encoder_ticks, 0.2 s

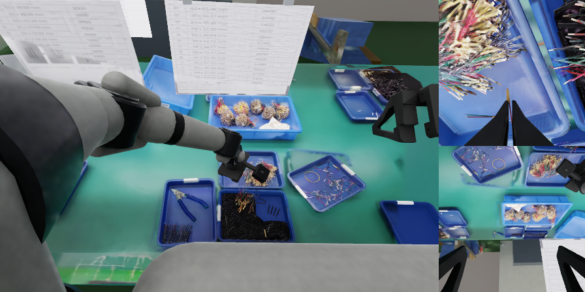R joints 59 88 122 -132 26 -67 -92, 319 -242 411, 54 4 -84, -3 100 2, 89. L joints -61 9 -97 -69 4 26 -37, 487 5 32, 13 -7 -99, -88 45 -14, 3. Torso joints 658. Base. Camera 62 58 644, 68 0 -74, 1 -100 1
2721,3044,3440,550,2348,1283,1004,89,1348,2156,940,1269,2095,2341,1628,3,658,0,0,2048

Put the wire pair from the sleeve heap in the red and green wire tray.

2721,3044,3440,550,2348,1283,1004,89,1357,2152,938,1281,2086,2334,1628,0,658,0,0,2048
